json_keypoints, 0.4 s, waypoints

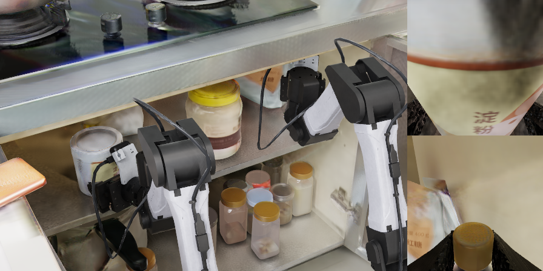R 521 -357 142, 75 -66 7, -66 -75 1, 34. L 503 169 26, 95 24 -22, 25 -97 0, 90. Camera -601 515 861, 75 -39 -54, -48 -88 -2
{"right": {"points": [431.1, -277.8, 134.0, 538.6, -336.9, 142.0, 502.9, -377.3, 142.6]}, "left": {"points": [389.2, 140.0, 52.7, 516.3, 115.4, 26.1, 489.1, 222.4, 26.6]}}

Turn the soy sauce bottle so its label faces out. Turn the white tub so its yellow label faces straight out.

{"right": {"points": [431.0, -277.9, 134.1, 535.6, -340.3, 142.0, 505.9, -373.9, 142.5]}, "left": {"points": [385.1, 182.1, 56.6, 488.7, 109.5, 27.8, 509.3, 205.5, 27.5]}}
